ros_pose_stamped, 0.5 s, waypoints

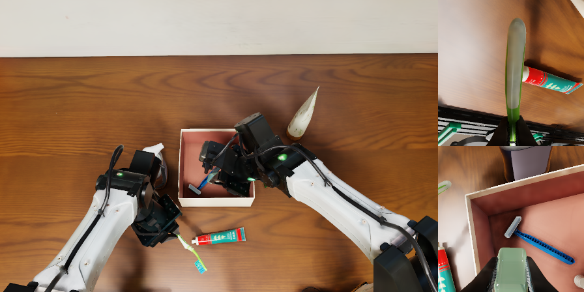R 300 41 136, 9 63 -77, 97 -24 -8, 20. L 181 139 99, -20 -37 -91, 63 -75 17, 6. Camera 70 50 857, 39 -2 -92, -3 -100 1
right_pose: {position: {x: 0.3000, y: 0.0415, z: 0.1358}, orientation: {x: -0.750, y: -0.568, z: -0.241, w: 0.238}}
right_gripper: {position: 0.0201}
left_pose: {position: {x: 0.1809, y: 0.1390, z: 0.0985}, orientation: {x: 0.923, y: 0.319, z: -0.157, w: 0.145}}
left_gripper: {position: 0.0064}

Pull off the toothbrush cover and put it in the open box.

right_pose: {position: {x: 0.3860, y: 0.0710, z: 0.0592}, orientation: {x: -0.768, y: -0.598, z: -0.179, w: 0.147}}
right_gripper: {position: 0.0000}
left_pose: {position: {x: 0.1474, y: 0.1161, z: 0.0956}, orientation: {x: 0.986, y: -0.117, z: -0.082, w: 0.086}}
left_gripper: {position: 0.0000}
